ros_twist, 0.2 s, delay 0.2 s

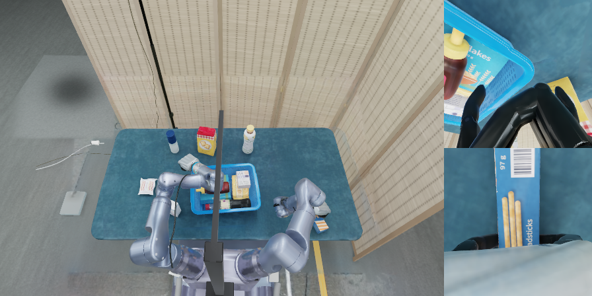R 313 -467 32, 24 8 -97, 34 -94 0, 47, tips -13 90 121, -27 129 142, -29 79 91, -40 82 72, -55 80 61. L 485 158 147, 27 -30 -91, 74 68 -1, 91, tips 20 75 135, 33 152 138, 32 78 86, 43 81 68, 57 78 58. Camera -175 -21 1325, 56 3 -83, 3 -100 -1

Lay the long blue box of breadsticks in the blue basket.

right_twist: {linear: {x: 0.004, y: -0.006, z: 0.048}, angular: {x: -0.02, y: -0.02, z: 0.00}}
right_gripper: {position: 0.000}
right_thumb: {thumb_x: 0.000, thumb_y: 0.000, thumb_z: 0.000}
right_index: {index_x: 0.000, index_y: 0.000, index_z: 0.000}
right_middle: {middle_x: 0.000, middle_y: 0.000, middle_z: 0.000}
right_ring: {ring_x: 0.000, ring_y: 0.000, ring_z: 0.000}
right_little: {little_x: 0.000, little_y: 0.000, little_z: 0.000}
left_twist: {linear: {x: -0.012, y: 0.092, z: -0.011}, angular: {x: -0.01, y: -0.01, z: 0.26}}
left_gripper: {position: 0.098}
left_thumb: {thumb_x: 0.000, thumb_y: 0.000, thumb_z: 0.000}
left_index: {index_x: 0.000, index_y: 0.000, index_z: 0.000}
left_middle: {middle_x: 0.000, middle_y: 0.000, middle_z: 0.000}
left_ring: {ring_x: 0.000, ring_y: 0.000, ring_z: 0.000}
left_little: {little_x: 0.000, little_y: 0.000, little_z: 0.000}
